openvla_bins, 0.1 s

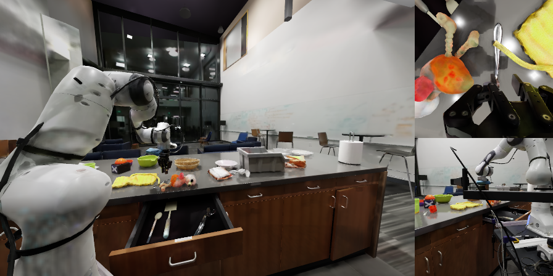R -303 241 918, -1 99 11, -82 -7 56, 35. Camera 409, -1 -99 -11

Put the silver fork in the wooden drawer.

128 128 128 128 128 128 98
